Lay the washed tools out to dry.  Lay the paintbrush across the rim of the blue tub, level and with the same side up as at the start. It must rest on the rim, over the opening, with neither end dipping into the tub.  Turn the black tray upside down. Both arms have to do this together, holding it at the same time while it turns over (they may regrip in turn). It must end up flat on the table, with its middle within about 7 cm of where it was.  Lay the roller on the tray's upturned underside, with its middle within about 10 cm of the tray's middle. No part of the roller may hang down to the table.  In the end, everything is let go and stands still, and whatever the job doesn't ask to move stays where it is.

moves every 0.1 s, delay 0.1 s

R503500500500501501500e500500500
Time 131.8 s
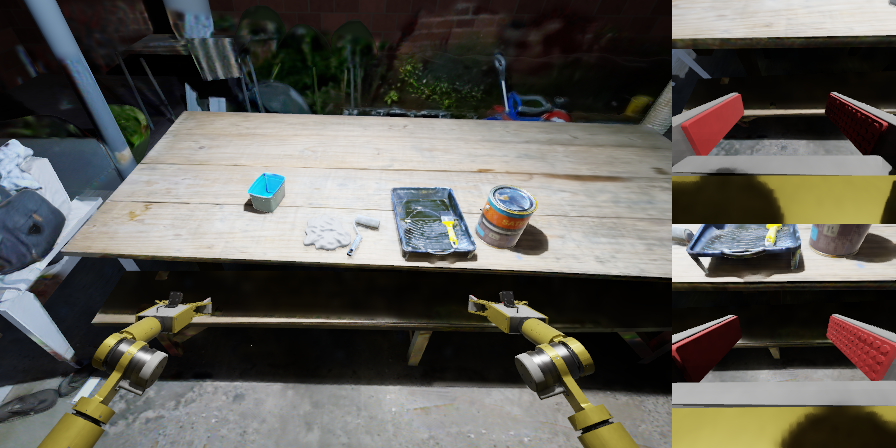C544 R606700377502566575600501496085e608644234 L395704379499569573600503498084e388644239 E500543

R512500499499505503500e500500500 L502498502
R525500496498510506500e501500500 L502497503
R537500493498514508500e501499500 L501498502
R548499490498519511500e502499500
R556499486497523514500e503499501
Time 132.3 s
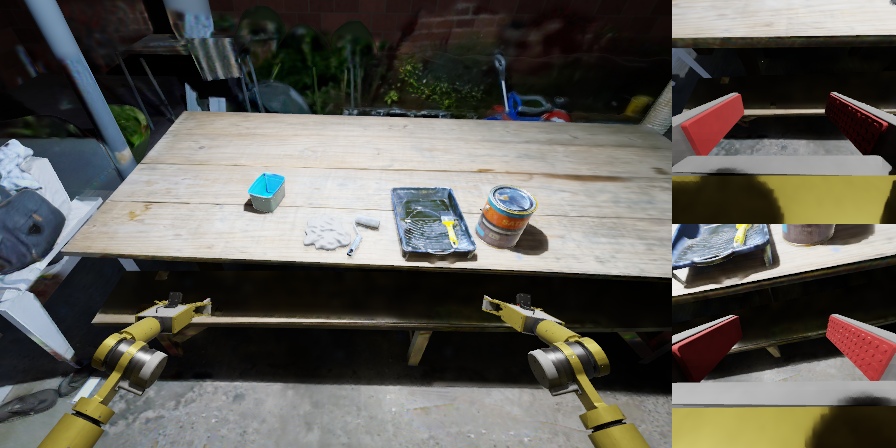C544 R619701374507568573597512479084e609644234 L395704379499569573600503498084e388644239 E500543

R562497482498527516500e503499501
R567495478499530518500e503498500
R569494472500532519500e503498500
R568491467501534520500e503498500
R565489462503535522500e503498499
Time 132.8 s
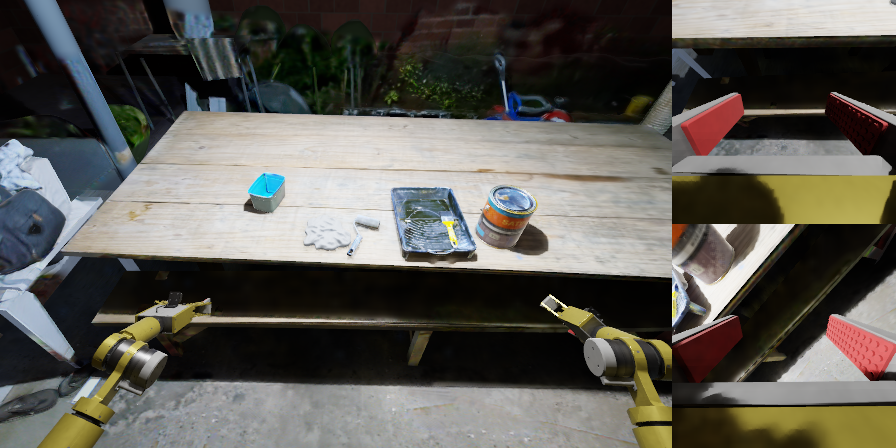C544 R654699361521575563562540432084e611643233 L395704379499569573600503498084e388644239 E500543

R562486459505537523500e502498499
R558485456506537523500e502498500
R551483455507537524500e501498501
R545481454509537524500e501498501
R539479454510536523500e500499500
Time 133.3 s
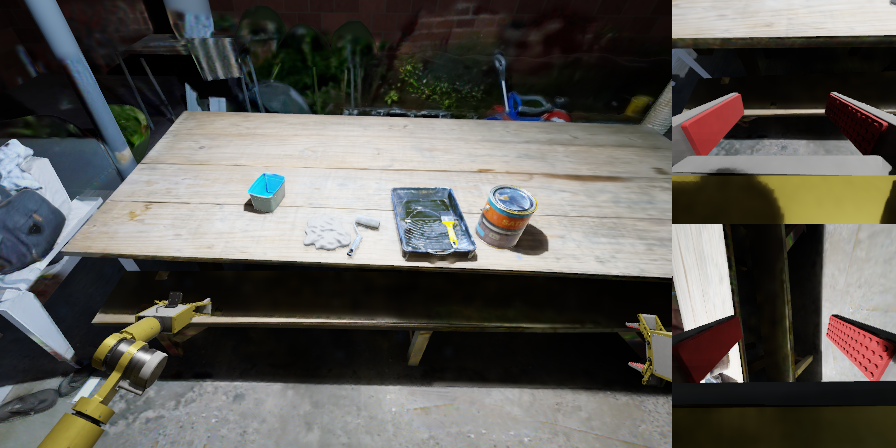C544 R684691337528579555484560422084e613642233 L395704379499568573600503498084e388644239 E500543

R532479455510534522500e500499501
R527478457511533521500e499499501
R521478460512531521500e499499501
R517479462512528519500e499499502
R513479465512526518500e498500502
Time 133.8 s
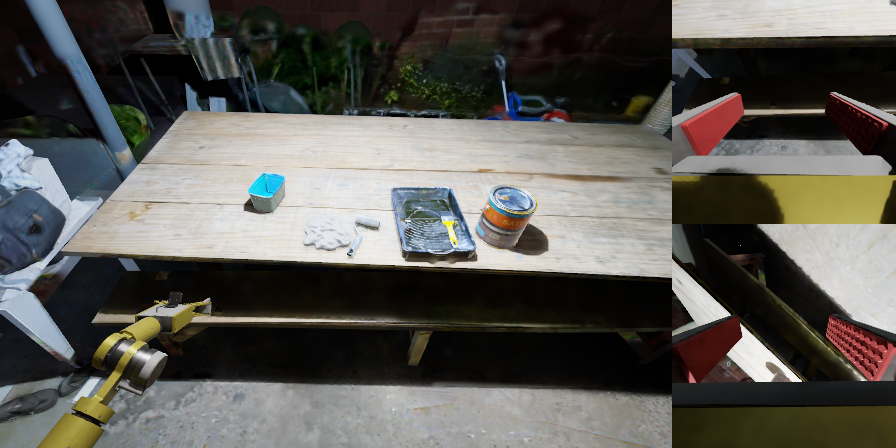C544 R699680314529579554422552466084e613642233 L395704379499568573600503498084e388644239 E500543

R508481469511524517500e498500502
R505482473510520514500e497500502
R503485477509517512500e497500502
R501488480508515511500e497500502
R500490485506511508500e498500502
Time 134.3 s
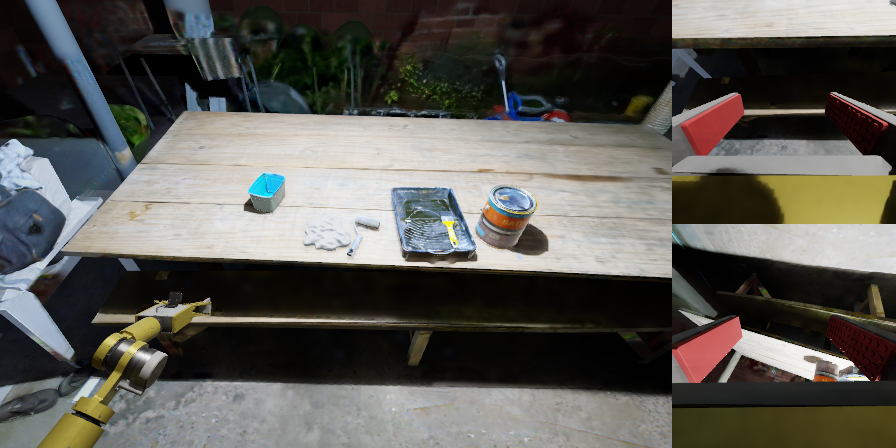C544 R702670299530576558405531510084e612642234 L395704379499568573600503498084e388644239 E500543

R499493490505508506500e498500502
R499497494503504504500e498500501
R498500497e499500501
R498501500
R498502501
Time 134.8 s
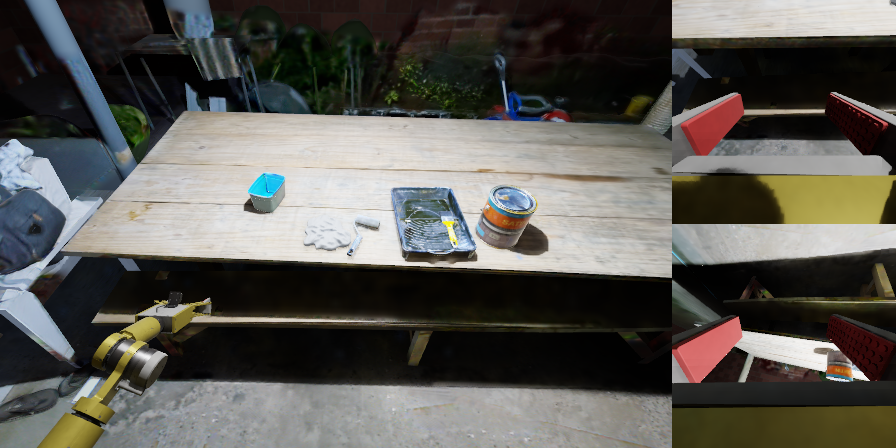C544 R703666295531574560405523521084e612641234 L395704379499568573600503498084e388644239 E500543

R498502500
R498502500
hold
B504503503
B508506506
B512509509
B515511510
B515512511
B515512511
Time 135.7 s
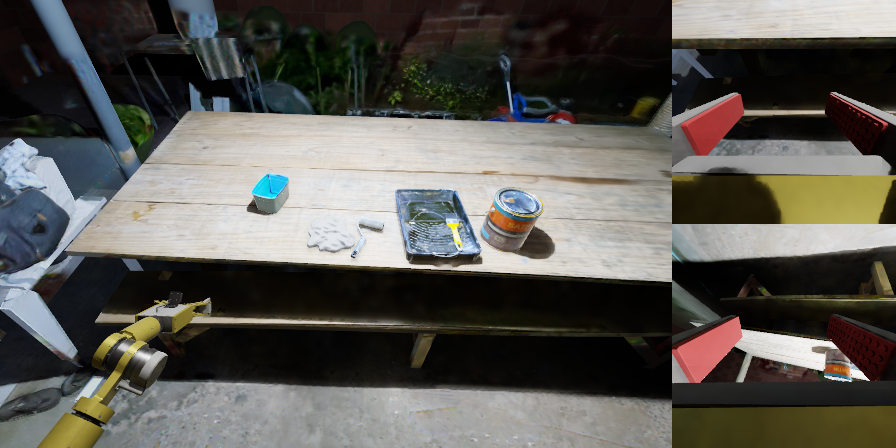C545 R703667296531574560405523521084e613642234 L395705379499568573600503498084e388645238 E500543

B515513512
B516513512
B516513512
B516513512
B516512511
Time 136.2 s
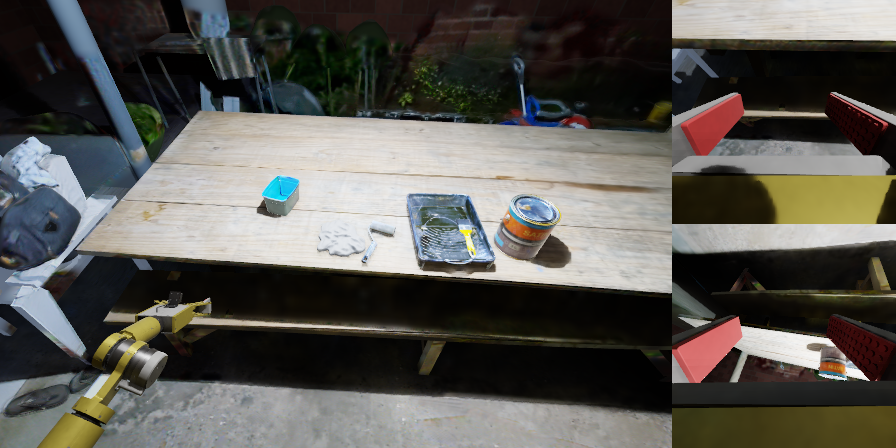C545 R701668296531574560405523521084e611644235 L393706379499568573600503498084e387646239 E500543

B515512511
B515512512
B515512512
B516512512
B516512512
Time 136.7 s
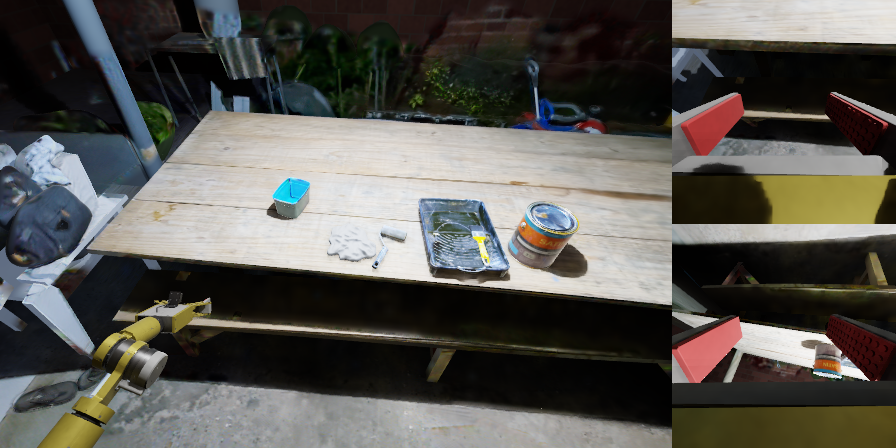C545 R702668295530574560405523520084e612643233 L393706376499568573600503499084e388646236 E500543

B516512512
B516513512
B516513512
B516513512
B516512512
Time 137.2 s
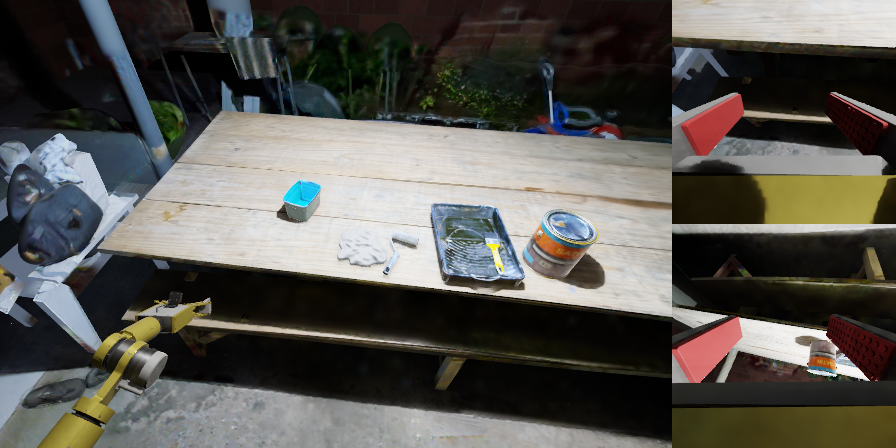C545 R705669294531574560405523521084e615644233 L396706377499568573600503498084e390647236 E500543

B515512511
B515512511
B515512512
B516512512
B516512512
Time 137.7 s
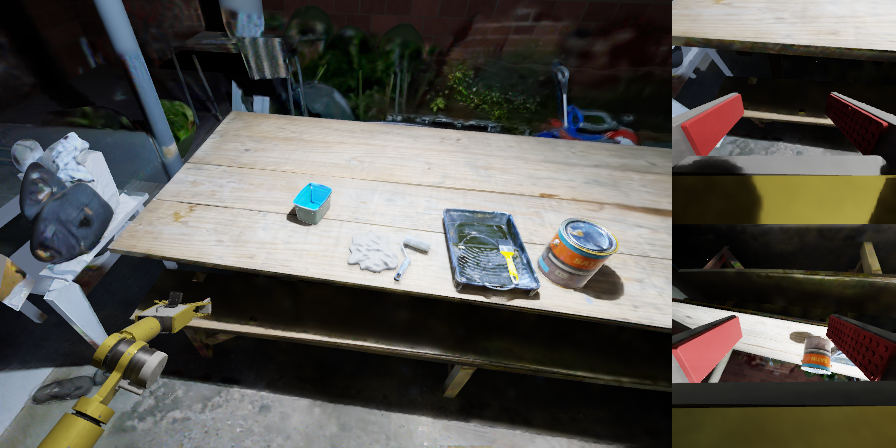C544 R702667299530574560405523520084e612642237 L393705379498568573600503499084e388645239 E500543

B516512512
B516513512
B515513512
B515513512
B516512512
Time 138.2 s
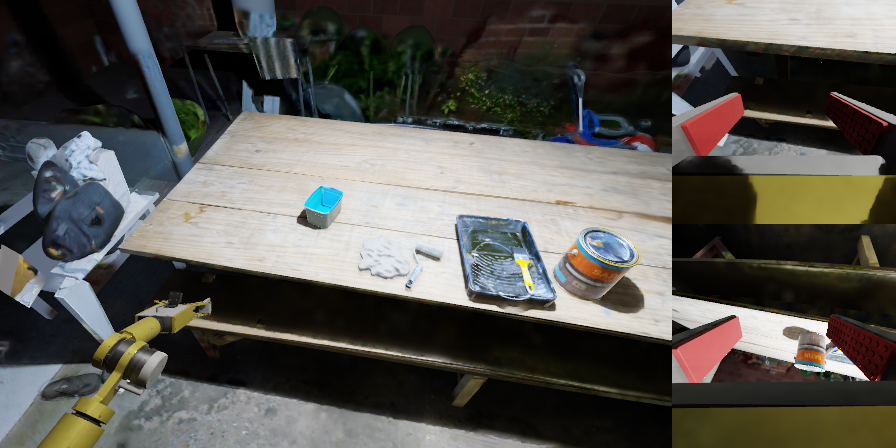C545 R704667298530574560405523520084e614642236 L395705379499568573600503499084e390645239 E500543

B516512511
B516512511
B516512511
B516512512
B516512512
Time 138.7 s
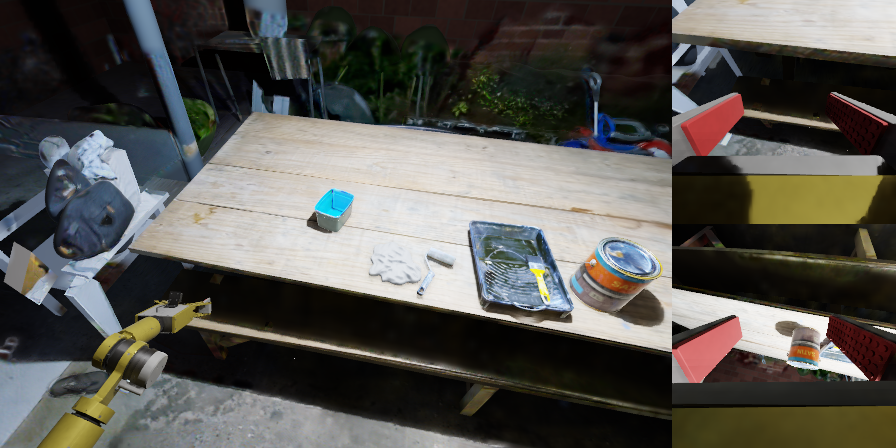C544 R704667298530574560405523519084e615642236 L395704377498568573600503499084e390645237 E500543

B516512512
B515512512
B515512512
B515512512
B516512512
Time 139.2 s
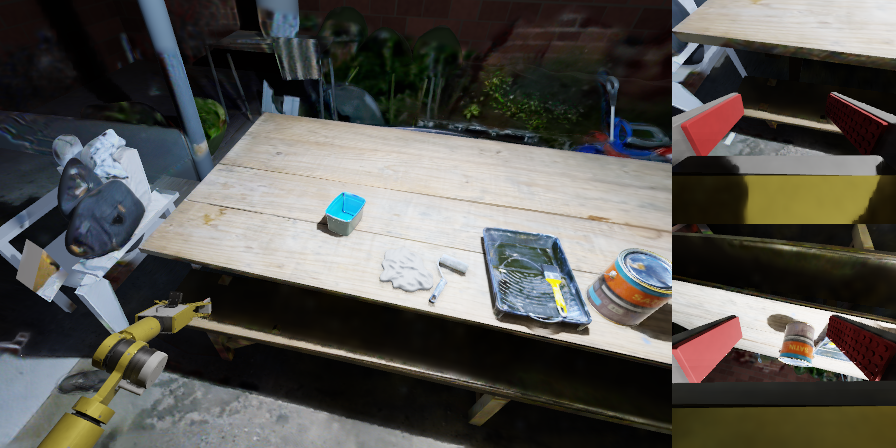C544 R703667296531574560405523521084e612642235 L395704381499568573600503498084e388645240 E500543

B516513512
B516513512
B516513512
B516512511
B516512511
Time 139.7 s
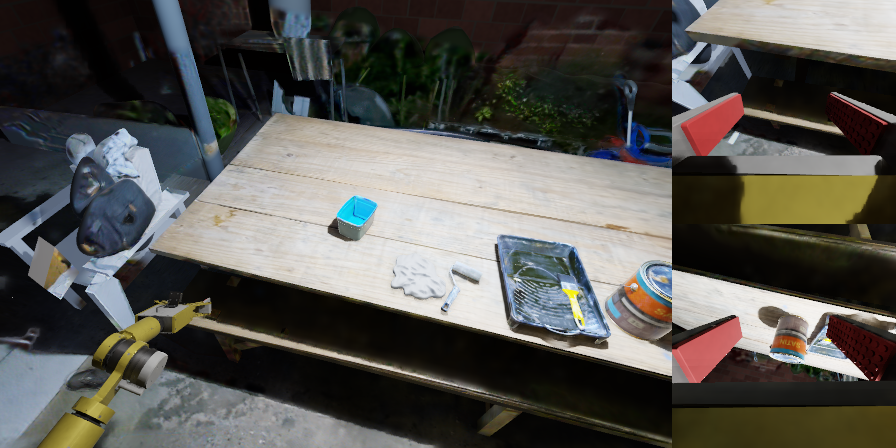C545 R703671302530574560405523520084e613646240 L394709383498568573600503499084e389649242 E500543

B516512512
B516512512
B516512512
B516512512
B516512512
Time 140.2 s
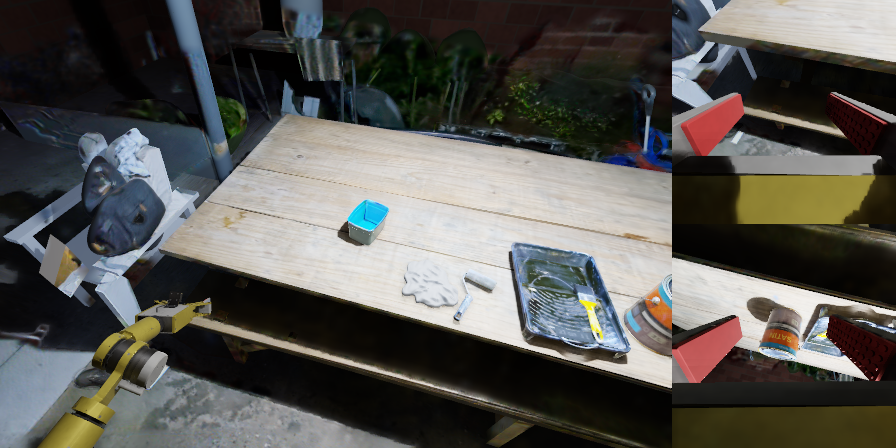C545 R703667297530574560405523520084e613642235 L394705377498568573600503499084e389645236 E500543

B515512512
B515512512
B515512512
B516512511
B516512511
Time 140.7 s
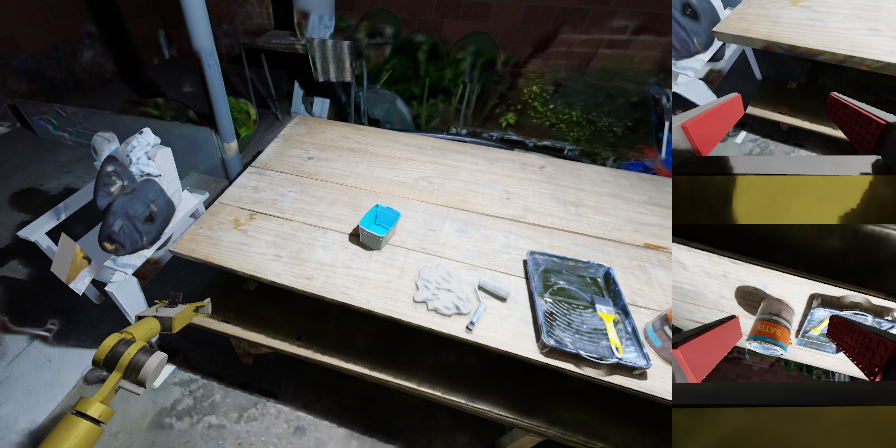C546 R703670296530574560405523520084e613645234 L394708377499568573600503499084e388648237 E500543

B516512512
B516512512
B516512512
B516512512
B516512511
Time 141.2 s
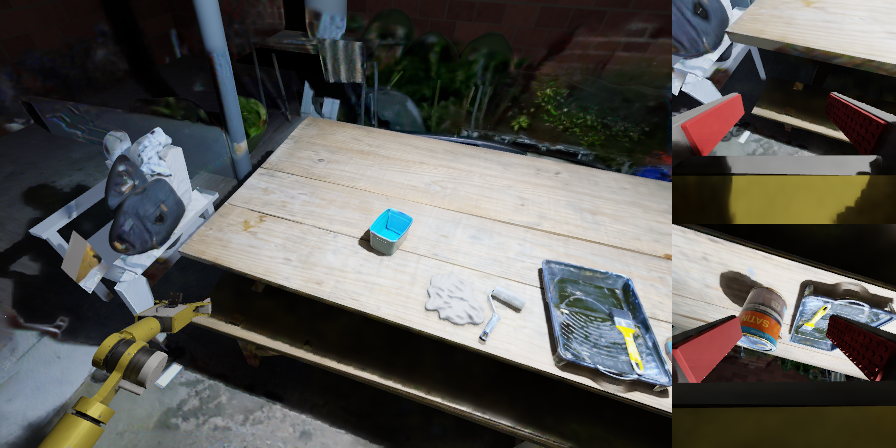C544 R707664300531574560405523521084e616639239 L399701383499568573600503498084e392642243 E500543

B516512512
B516512512
B516512512
B516512512
B516512512
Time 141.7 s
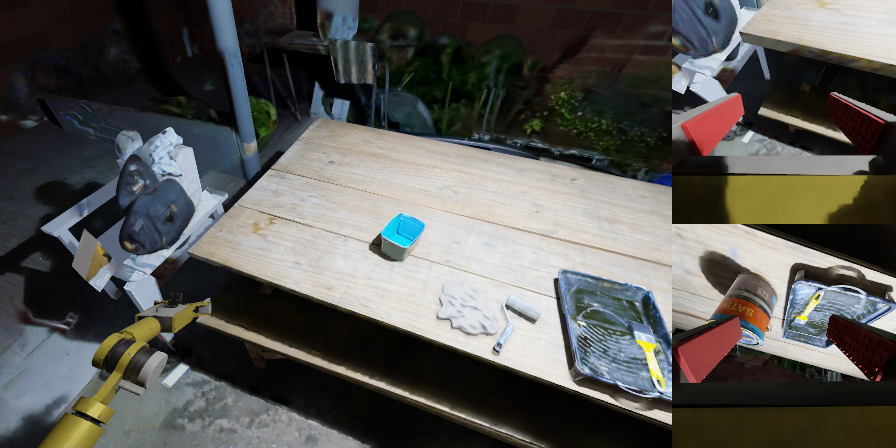C544 R704664298530574560405523520084e614639236 L396702379499568573600503499084e390642239 E500543

B516512512
B516512512
B516512512
B516512511
B512509508
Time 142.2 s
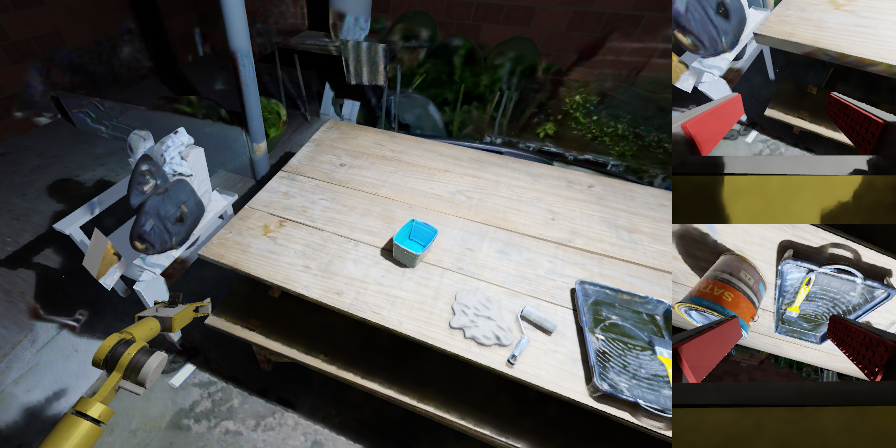C544 R705668295530574560405523520084e615643233 L396705376498568573600503499084e391646235 E500543

B508506505
B504503503
hold
hold
hold
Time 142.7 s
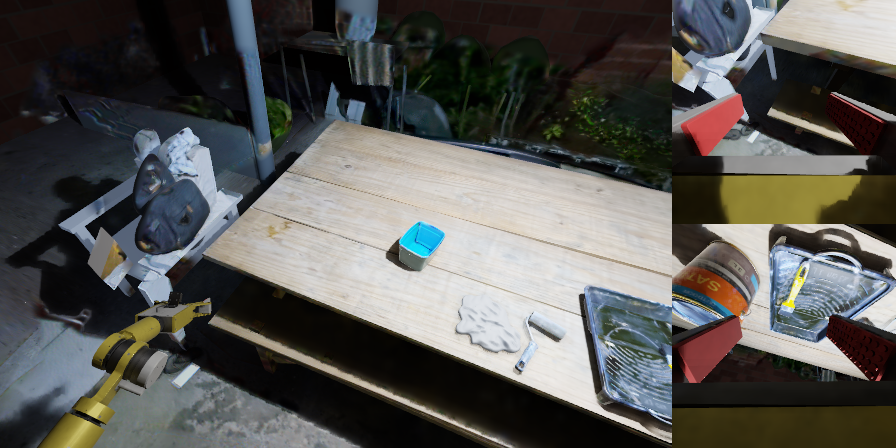C544 R704666297531574560405523521084e614641235 L396704379499568573600503498084e390644239 E497543

hold
E350525
E350525
E391511
E462501
hold
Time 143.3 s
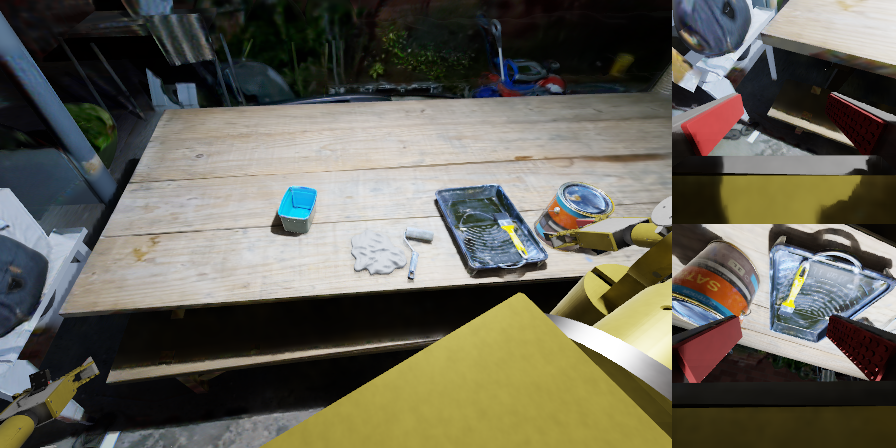C550 R649667387498574567407523472084e600642290 L339704310464568563588503547084e402645184 E471548

hold
hold
R500506507500502502500e498500501
R498524525500508508500e497500505
R495544543499512513500e496500509
R489556547498513514500e496499512
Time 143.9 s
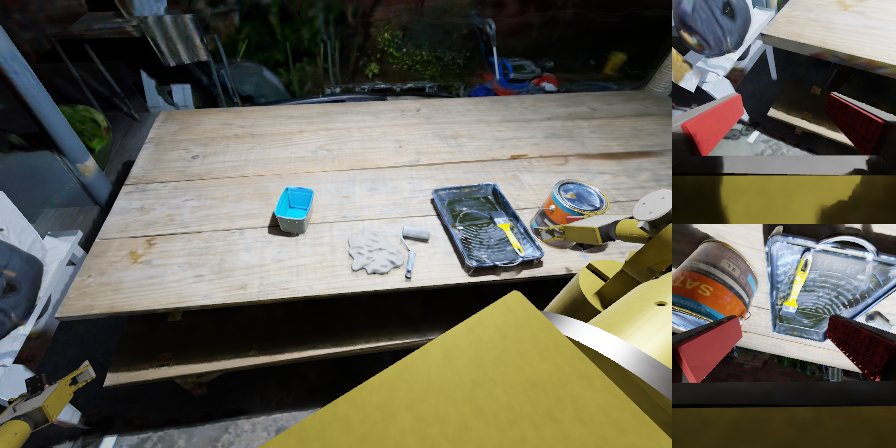C550 R647674396497574568404515479084e598642292 L338704308463568563588503548084e402645183 E470548

R487554540498512512500e496499511
R489537525499508508500e497499507
R494516510499503503500e499500503
R498503502
hold
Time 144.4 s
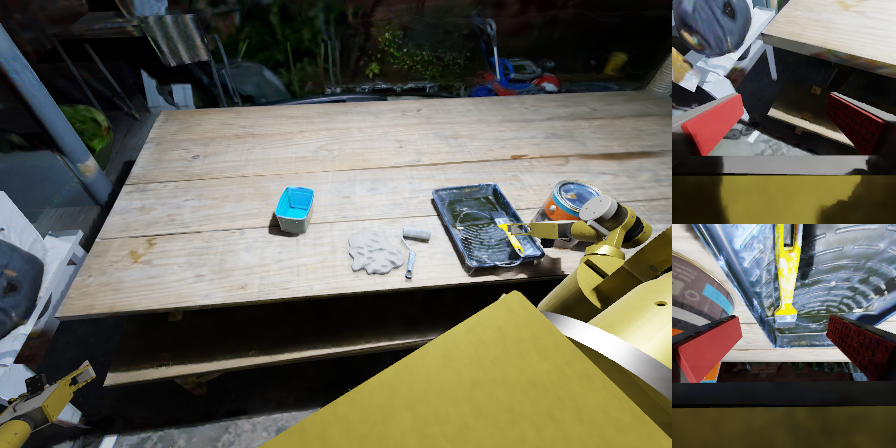C550 R643692410496574567400500493084e597641296 L338704308463568563588503548084e402645183 E470548

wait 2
R499504503500500501463
R499508507500500501463
R499510508500500500471
R499511507500499499490
R498511505500499500507
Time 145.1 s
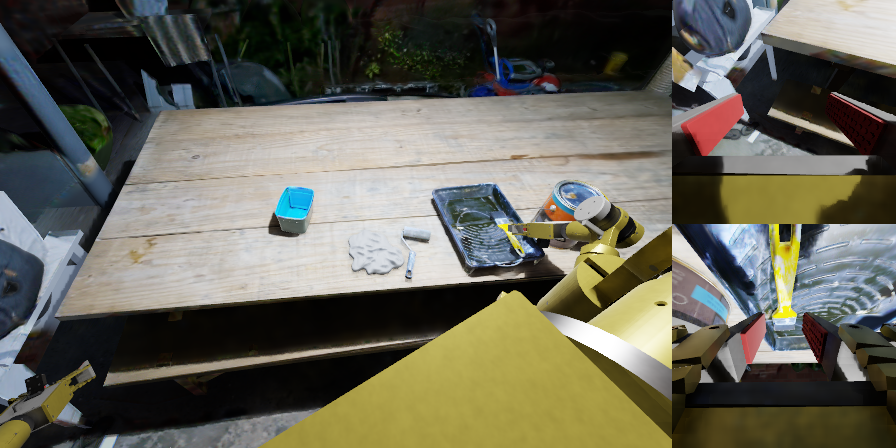C550 R643696412495574567400500493042e597641297 L338704308463568563588503548084e402645183 E470548

R499512504
R499512504
R499512503
R500512502
R500513502
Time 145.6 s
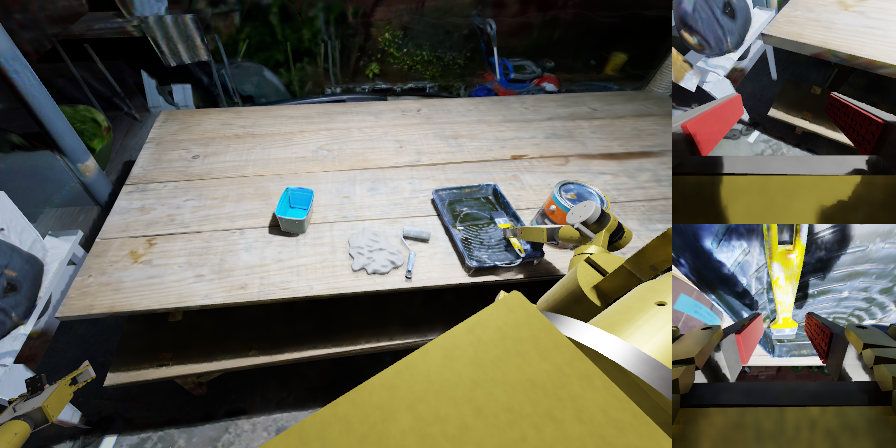C550 R642702414495574567400500493046e597641298 L338704308463568563588503548084e402645183 E470548

R500510501
R500506500
R500504500
R500504500
R500502500500500500464
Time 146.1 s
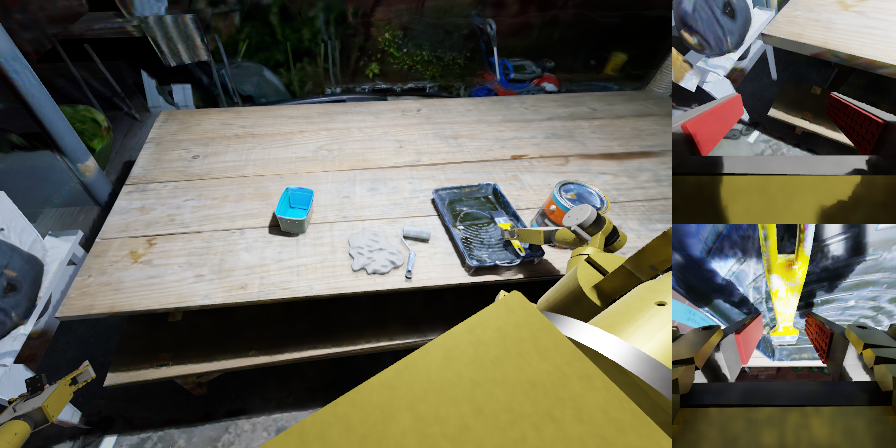C550 R643705416495574567400500493046e598641299 L338704308463568563588503548084e402645183 E470548

R500500500500500500464
R499500499500500500473
R499500499500500500490
R499501499500500500490
R500501499500500500490
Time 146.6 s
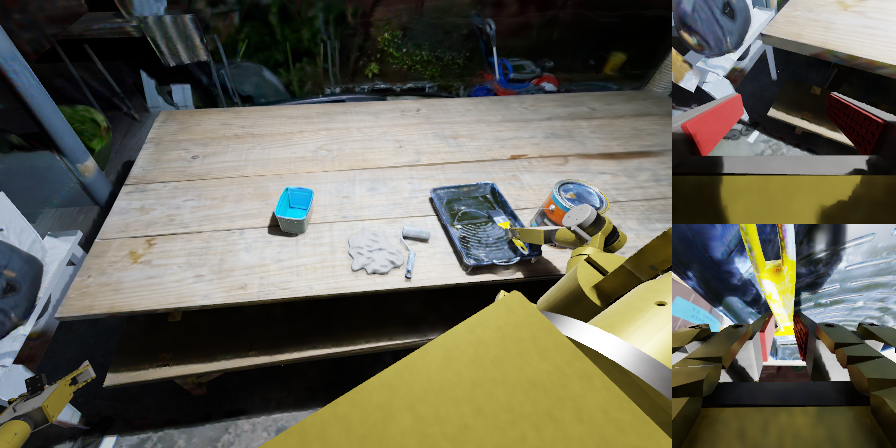C550 R643705416496573568400501493021e598641299 L338704308463568563588503548084e402645183 E470548

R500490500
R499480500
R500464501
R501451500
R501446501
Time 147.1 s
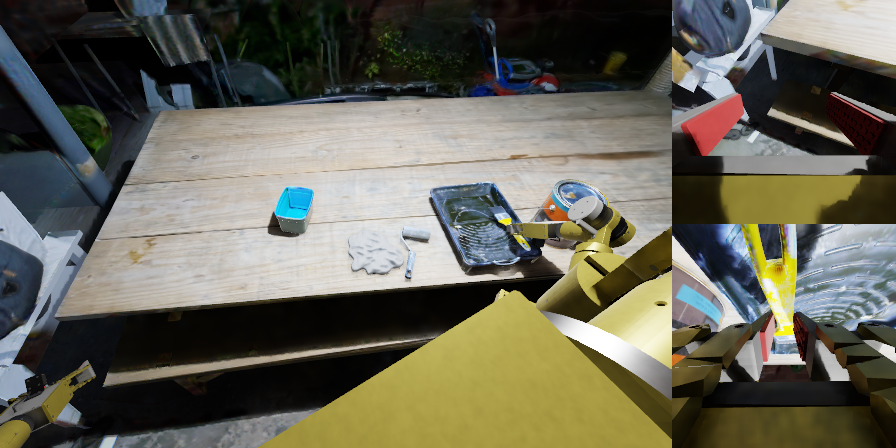C550 R642696415494575566400500492021e598641299 L338704308463568563588503548084e402645183 E470548

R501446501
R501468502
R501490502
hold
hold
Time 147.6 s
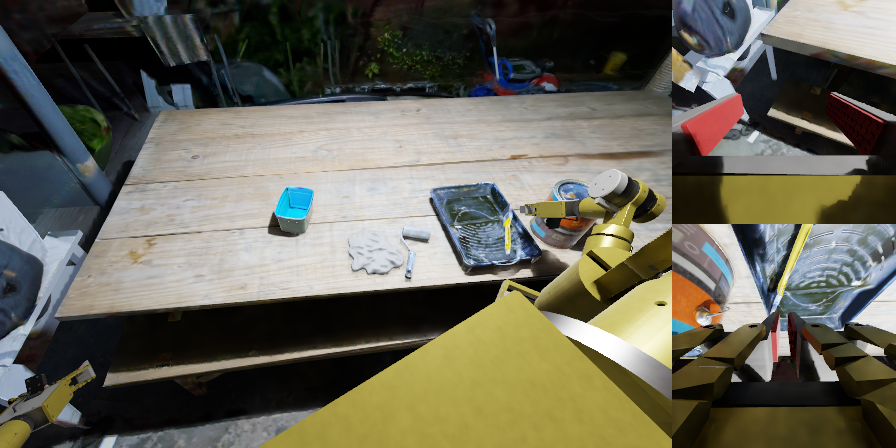C550 R642678416495574567400501492009e600640303 L338704308463568563588503548084e402645183 E470548

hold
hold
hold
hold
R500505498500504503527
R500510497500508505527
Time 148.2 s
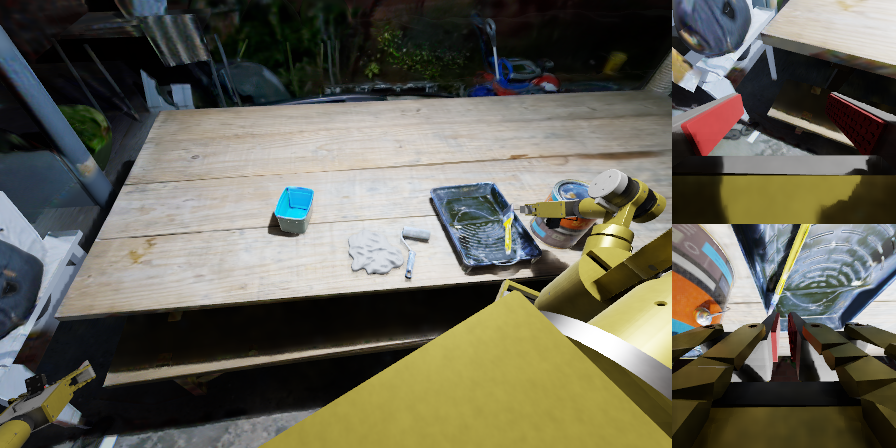C550 R642678415495574567400500493012e599640303 L338704308463568563588503548084e402645183 E470548

R500510497501508505520
R499509496501507505500
R499509496500507505500
R499509497500506504500
R500507498500505504500
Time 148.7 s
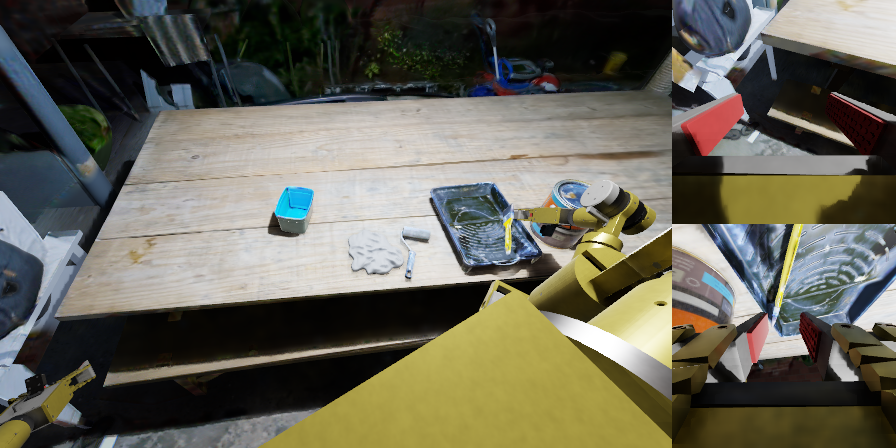C550 R642683414498573568401491507035e593641302 L338704308463568563588503548084e402645183 E470548

R500507497500505504500
R500506498500505503500
R499506498500504503500
R500505499501504503500
R500505498500504502500
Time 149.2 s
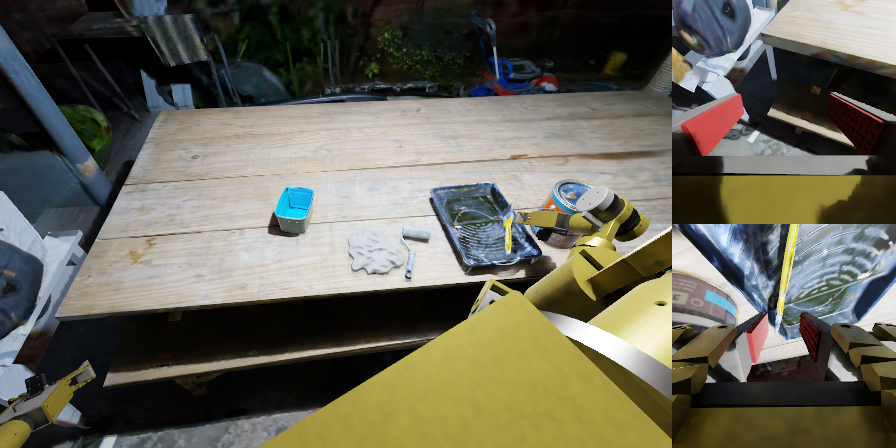C550 R643687412500573569402485515035e589641302 L338704308463568563588503548084e402645183 E470548

R499504498500503502500
R499503499
R500503499500502502500
R500503499500503502500
R500502499
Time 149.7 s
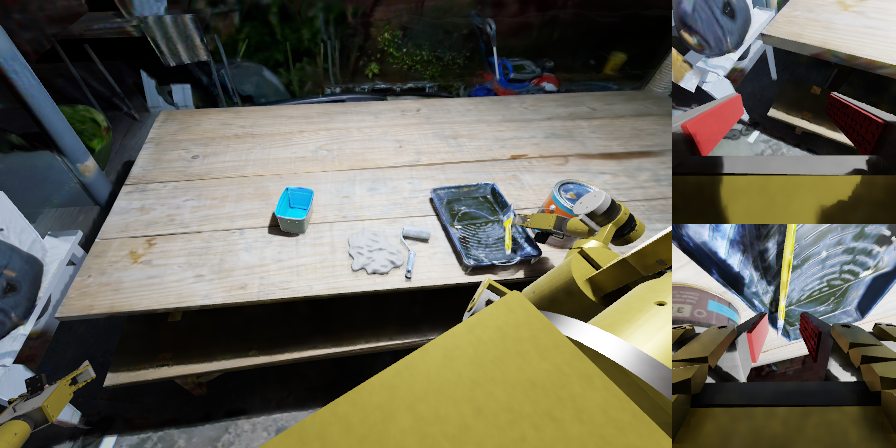C550 R643689412500572569404481520035e587641301 L338704308463568563588503548084e402645183 E470548

R500502499500502501500
R500503499
R500502499500502501500
R500502499
R500502499500501502500
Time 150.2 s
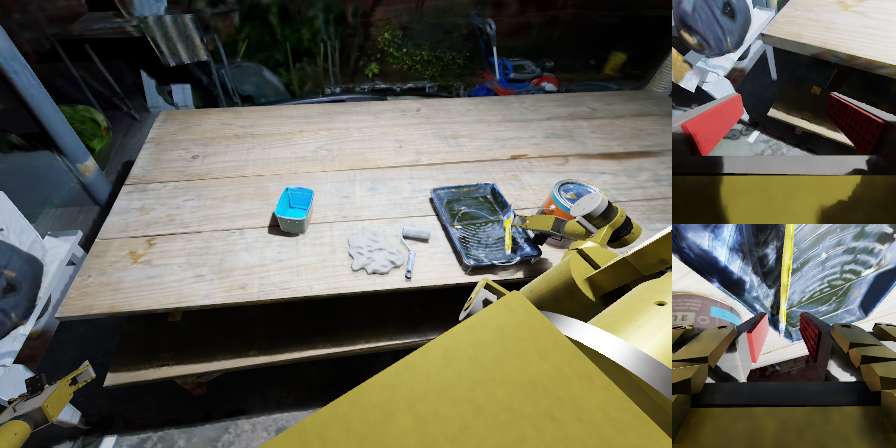C550 R643690411502572569405479524035e585641301 L338704308463568563588503548084e402645183 E470548

R500502499500502502500
R500502500
R500502500500502501500
R500502499
R500502499500502501500
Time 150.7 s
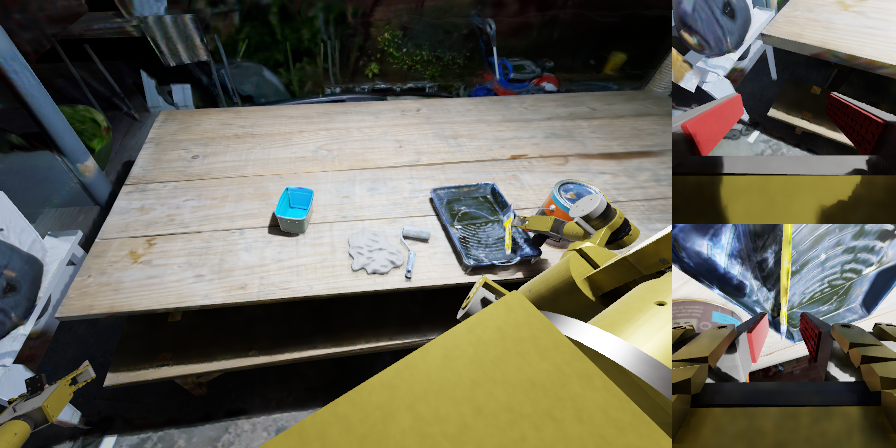C550 R642691411502572569406477527035e584641302 L338704308463568563588503548084e402645183 E470548

hold
hold
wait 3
R499506500
R498511501
R498508501
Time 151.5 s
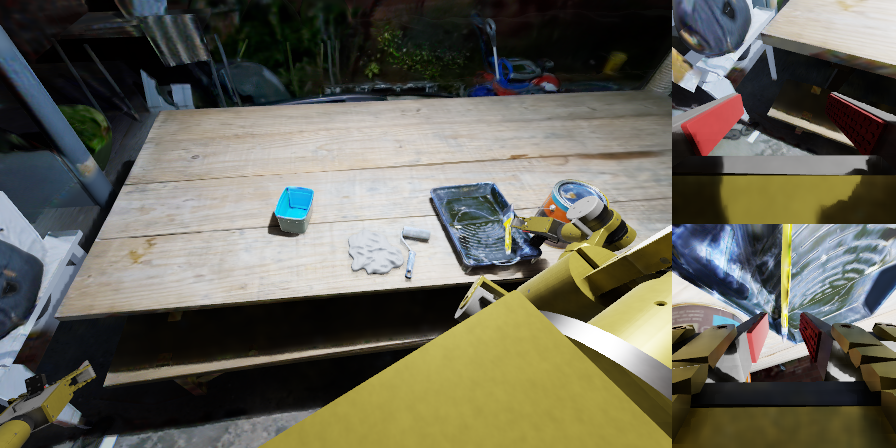C550 R642693411503572569407476528035e583641301 L338704308463568563588503548084e402645183 E470548

R498507501
R497508501
R498508500
R498507500
R498507501
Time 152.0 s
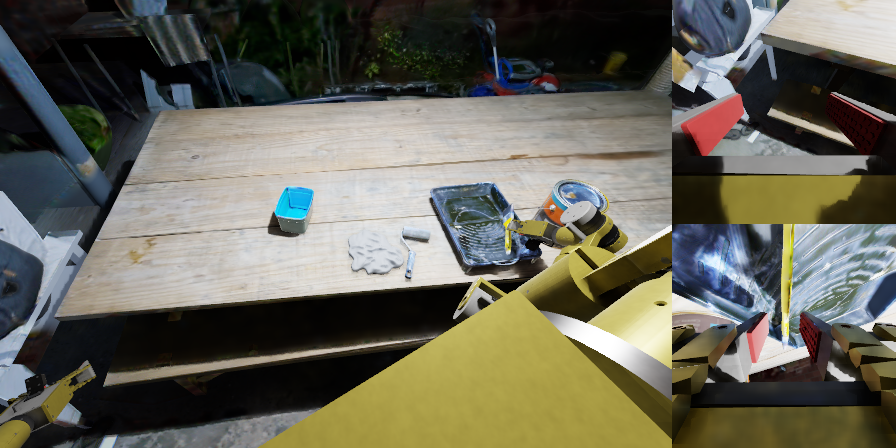C550 R642697411503572569407476529035e582641301 L338704308463568563588503548084e402645183 E470548

R498507501
R498505500
R498505500
R499505501
R499504500
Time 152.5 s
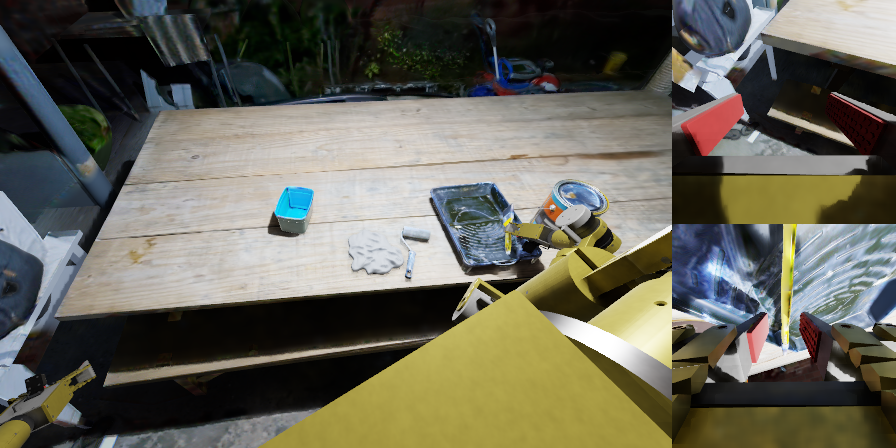C550 R641700412503572569407476529035e581641300 L338704308463568563588503548084e402645183 E470548

R499503500
R499502500500500500471
R500500500500500500471
R500500500500500500480
hold
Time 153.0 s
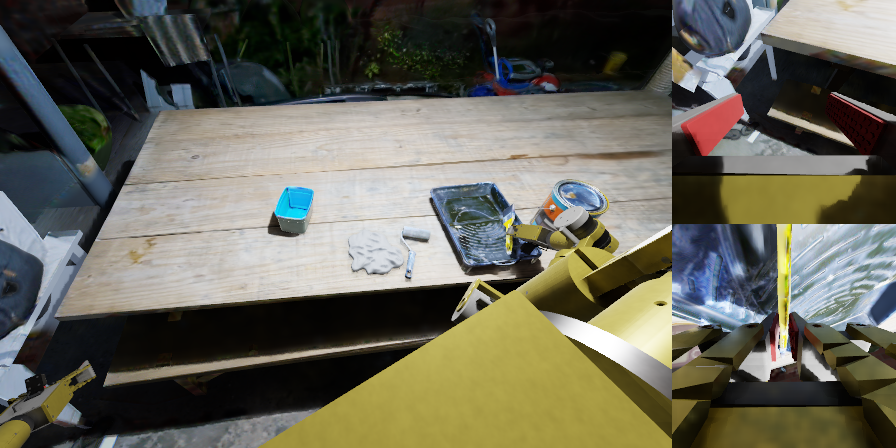C550 R640701412503572569407476529010e581641300 L338704308463568563588503548084e402645183 E470548

hold
hold
R498491500
R497482500
R498487500
R499496501
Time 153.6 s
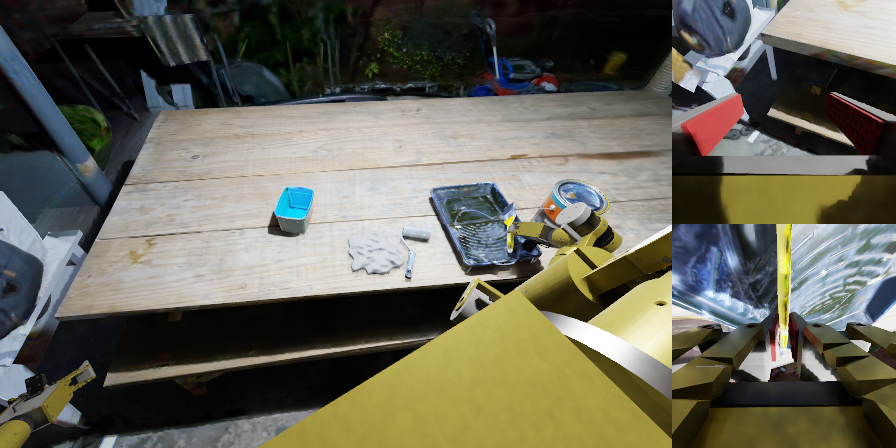C550 R640697411503572569407476529010e581641301 L338704308463568563588503548084e402645183 E470548

R500500500
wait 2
R493501501501497505490
R487501502501494510490
R493500501501496508490
R493500501501497508490
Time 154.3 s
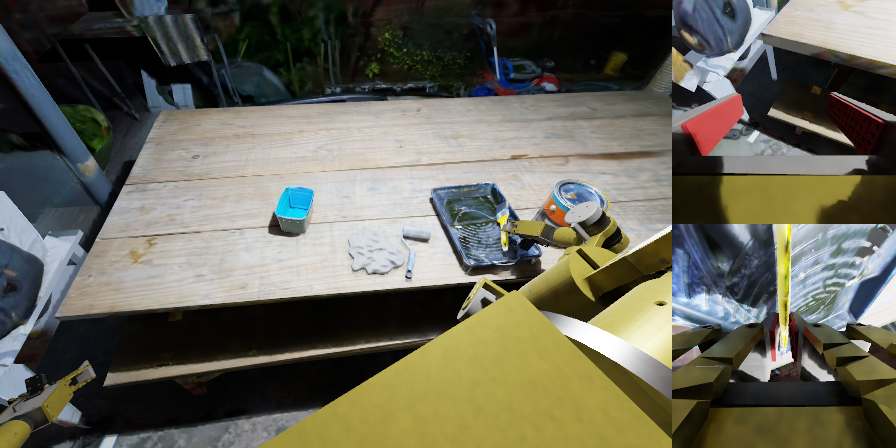C550 R635697413493571570408467523010e585641301 L338704308463568563588503548084e402645183 E470548

R488501501501495510490
R493500501501496507490
R493501501501496508490
R487502501501494511490
R492501501500496507490
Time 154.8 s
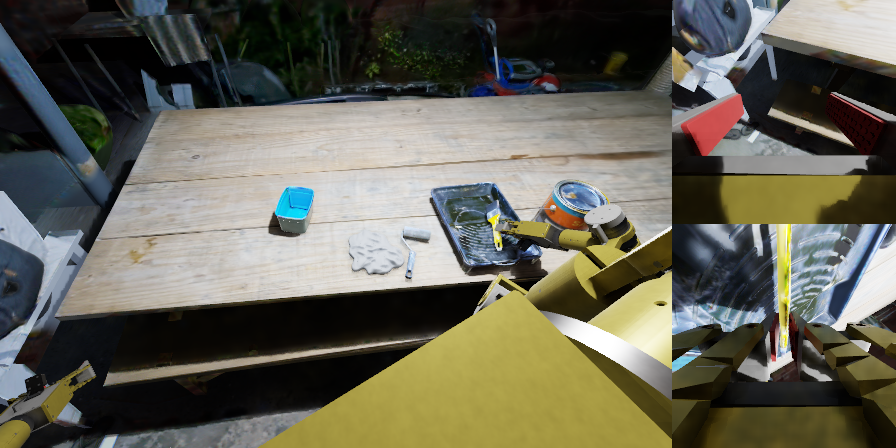C550 R629698413475567570414452515010e593640303 L338704308463568563588503548084e402645183 E470548

R494503501500496507490
R489505501501494511490
R494504500501496508490
R499502500
R498503500
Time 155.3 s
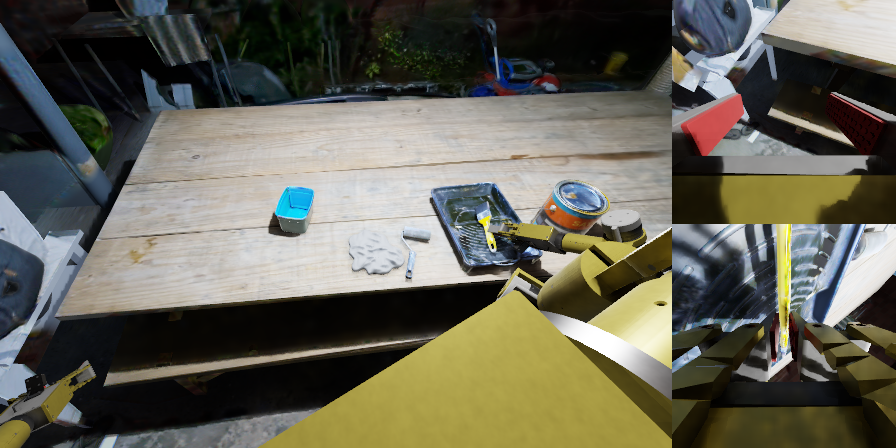C550 R625700413460561568420440508010e602639305 L338704308463568563588503548084e402645183 E470548

R499503501
R499502500
R500501500500500500514
R500500500500500500512
R500500500500500500511
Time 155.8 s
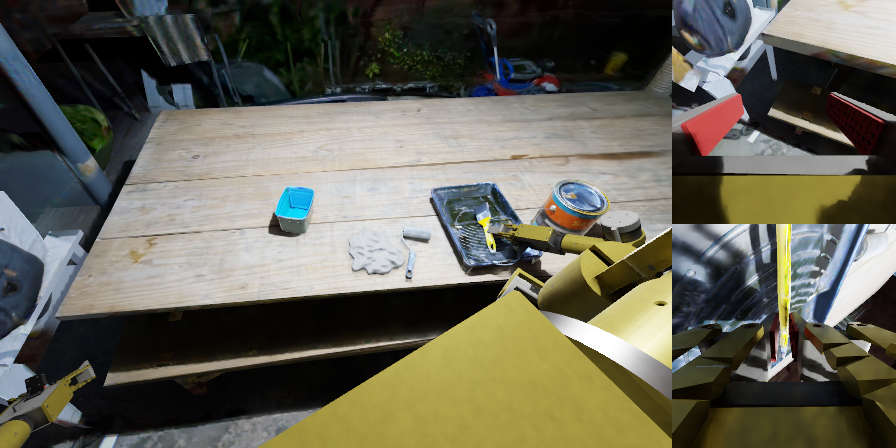C550 R625701413460561568420440508014e602638305 L338704308463568563588503548084e402645183 E470548

hold
hold
hold
hold
R503496499500500500507
R506492499500500500507
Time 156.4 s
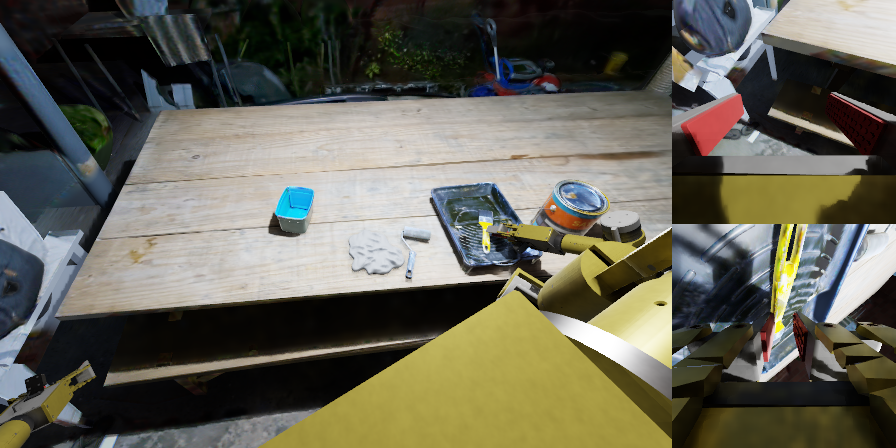C550 R625701413460561568421440508021e602638305 L338704308463568563588503548084e402645183 E470548

R509489500500500500516
R510487500500500500513
R508490500500500492519
R506493500500499485513
R500495499500498484509
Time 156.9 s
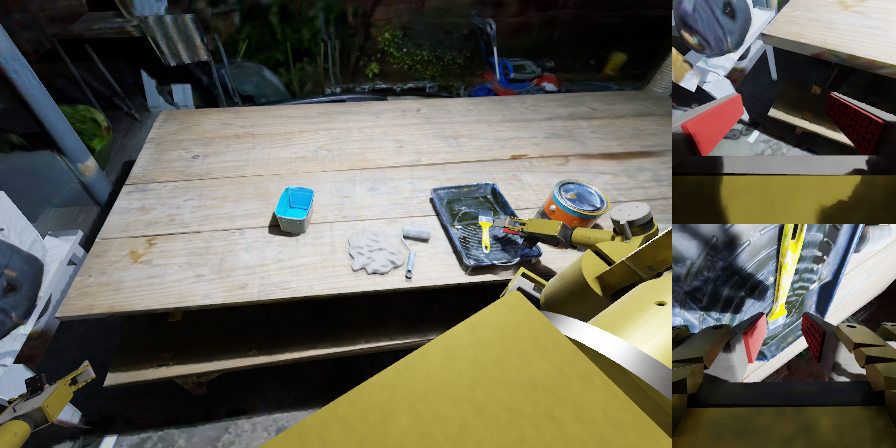C550 R630695413465564568416447508042e602638305 L338704308463568563588503548084e402645183 E470548

R498495500501498483500
R496495500501499483500
R494496499500499484500
R494497499500499488500
R495499500500499492500
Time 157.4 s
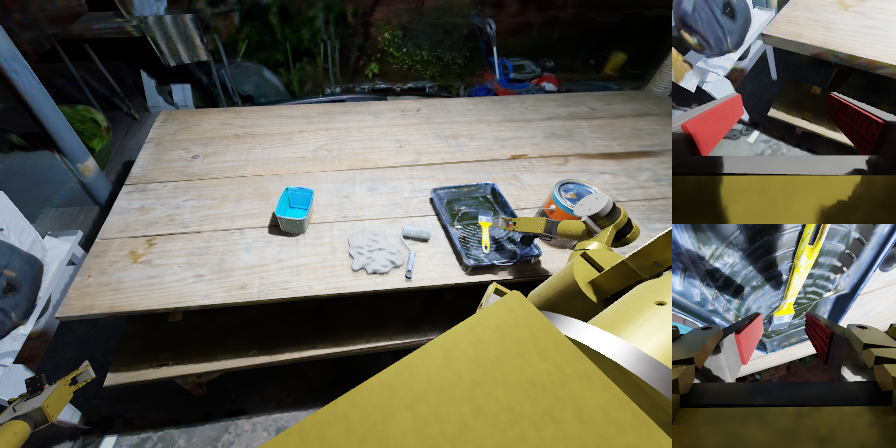C550 R629693413485573567403475506046e591641300 L338704308463568563588503548084e402645183 E470548

R496499500500499494500
R496499500500499494500
R497499500500499494500
R497500500500499496500
R498500500500500496500
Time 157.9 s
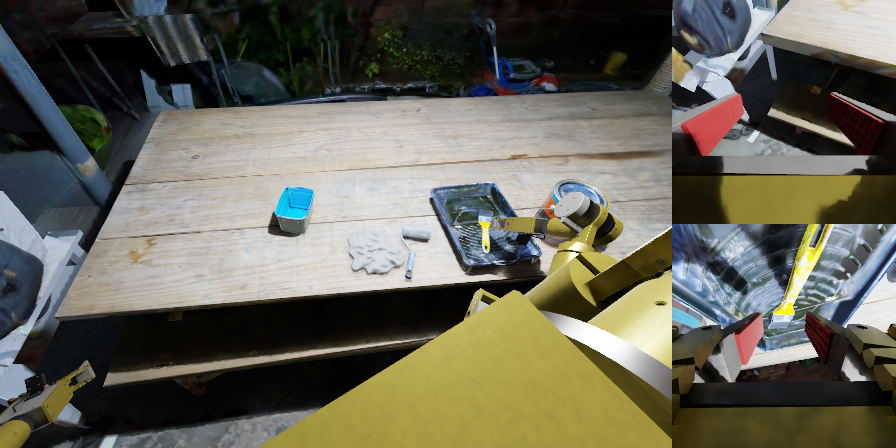C550 R628692413492574567401486504046e585642298 L338704308463568563588503548084e402645183 E470548

R498500500500500494500
R496500500500499494500
R496499500500499494500
R497499500500499494500
R497500500500499495500
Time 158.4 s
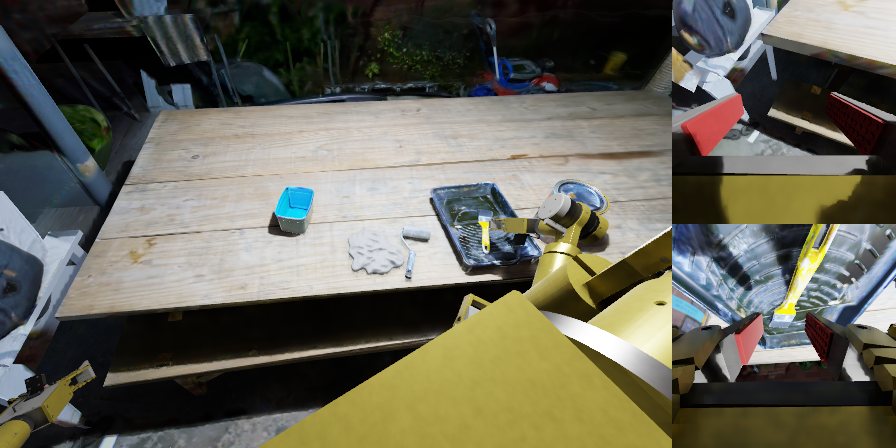C550 R627692413500575567400497503046e581642296 L338704308463568563588503548084e402645183 E470548

R498500500
hold
hold
hold
hold
R499501500500501500489
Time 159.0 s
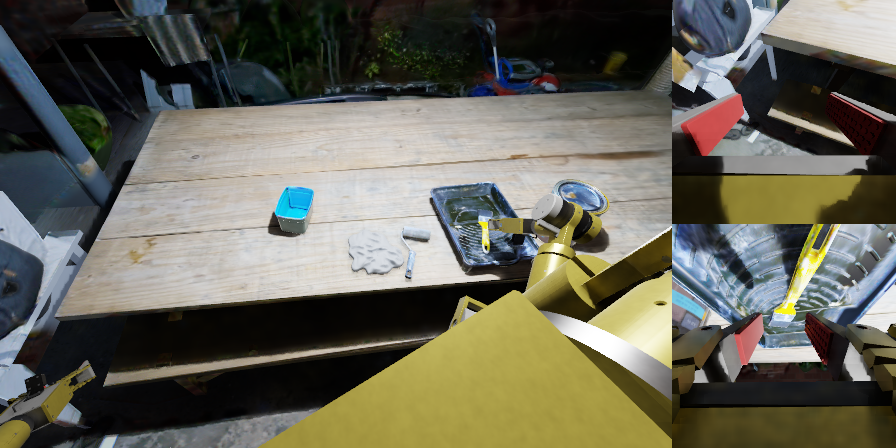C550 R627692413502575567400500503046e579642296 L338704308463568563588503548084e402645183 E470548

R499502501500502500489
R498502502499502500492
R498501501
R499501501499501500500
R499502501499502500500
